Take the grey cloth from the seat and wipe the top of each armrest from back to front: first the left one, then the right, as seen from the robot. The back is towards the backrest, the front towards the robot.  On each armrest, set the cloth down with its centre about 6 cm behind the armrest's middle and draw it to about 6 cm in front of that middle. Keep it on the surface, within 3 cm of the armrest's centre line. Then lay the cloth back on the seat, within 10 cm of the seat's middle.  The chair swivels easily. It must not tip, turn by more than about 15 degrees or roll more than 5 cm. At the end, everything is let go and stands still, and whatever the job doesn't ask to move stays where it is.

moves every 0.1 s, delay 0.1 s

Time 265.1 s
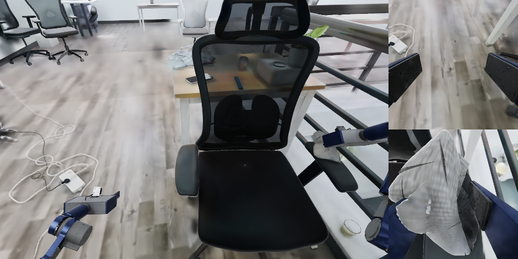C539 R636637387498581559600499505044e611617290 L403691366499568573600499502087e400639237 E500539

R501501486
R501502486
R501502486
R501501486
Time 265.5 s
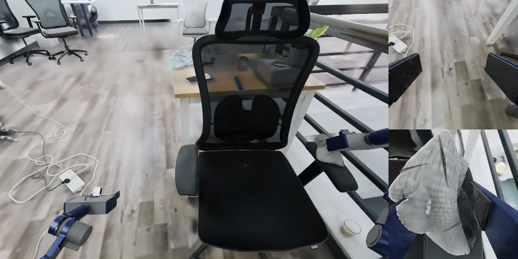C539 R636637381498581559600499504044e611619287 L403691366499568573600499502087e400639237 E500539

R501501486
R501502486
R501502486
R501501485
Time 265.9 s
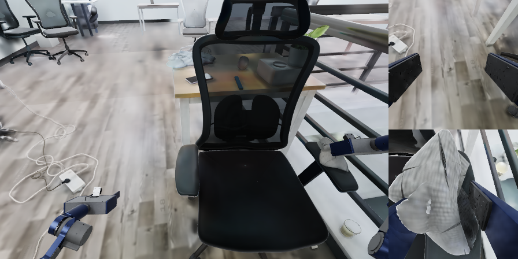C539 R636637376498580559600499505044e611622284 L403691366499568573600499502087e400639237 E500539

R500501485
R500502486
R501502486
R501502486
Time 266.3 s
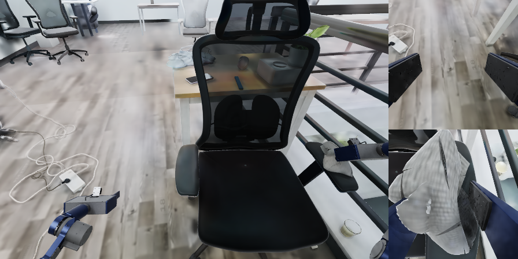C539 R637637370498580559600499505044e612624281 L403691366499568573600499502087e400639237 E500539

R501502485
R501501485
R501501486
R501502486
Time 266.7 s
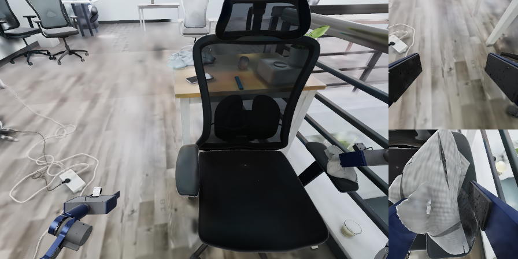C539 R637637364499581559600499504044e612626278 L403691366499568573600499502087e400639237 E500539

R501502486
R501502487
R498490493
R496478498
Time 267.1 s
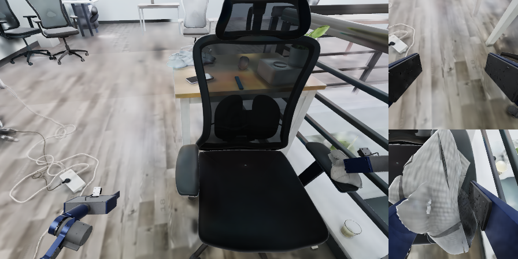C539 R636636358498581558600499505044e612626277 L403691366499568573600499502087e400639237 E500539

R482472502
R468468506
R462468507
R458469507
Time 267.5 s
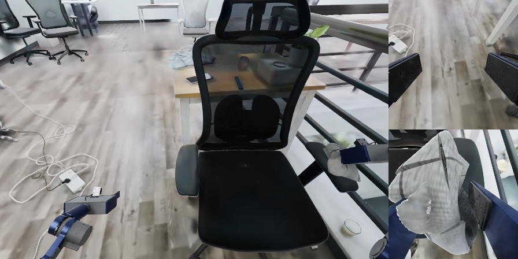C539 R625624360498582557600499505043e610622285 L403691366499568573600499502087e400639237 E500539

R463473506
R467475506
R482487504
R496497502
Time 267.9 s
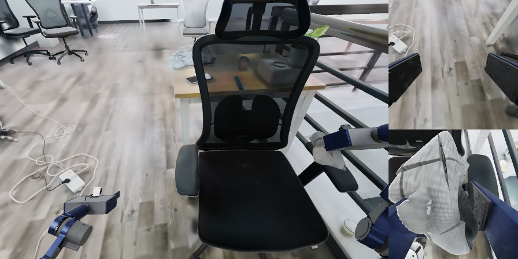C539 R611614362498582558600499505043e606617292 L403691366499568573600499503087e400639237 E500539

hold
hold
R499502502e499500500
R496510507499501500490e495504497
R493521513499502501490e491509492
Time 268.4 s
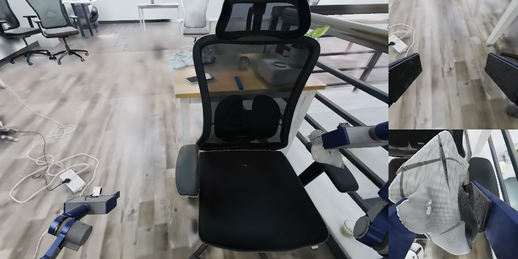C539 R611616364499582558600499504043e604617291 L403691366499568573600499502087e400639237 E500539

R488532517499502501490e486514487
R483542520498502501490e482517483
R478551521e479518479
R473557518499501500490e477519475
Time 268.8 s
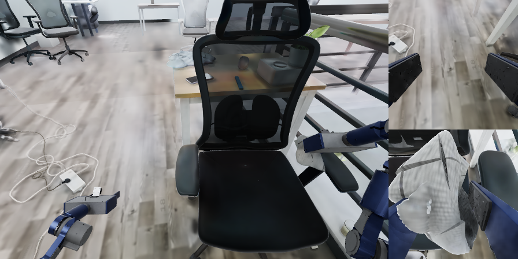C539 R604633372499583556600500501043e597623285 L403691366499568573600499502087e400639237 E500539

R468562515e476519473
R464564511e476517472
R459564506e476514471
R457560501500499499490e477512472
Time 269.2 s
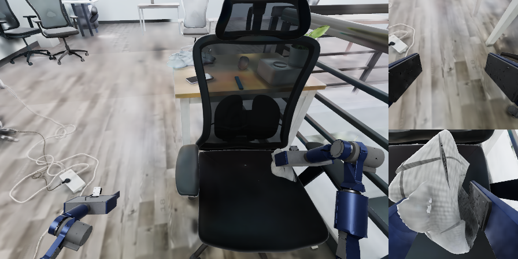C539 R589660378500583556600500501043e587631273 L403691366499568573600499502087e400639237 E500539

R456553496e479509474
R459544494501498500490e481507476
R464536493502497500490e485505479
R472525494501497500490e489503485
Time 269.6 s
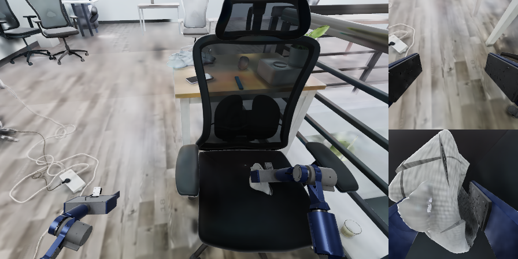C539 R572679376499582558600499503043e579634264 L403691366499568573600499502087e400639237 E500539

R483514496e494502492
R494505499e498501496
hold
hold
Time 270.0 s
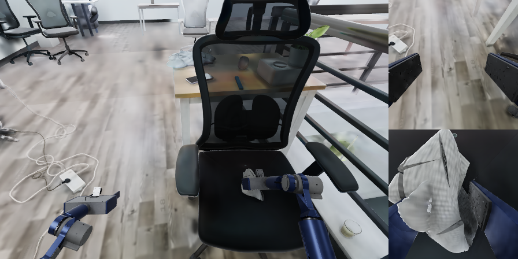C539 R567683375498582557600499505043e577634261 L403691366499568573600499502087e400639237 E500539

hold
hold
R500500500501500500540
R500500500501500500540
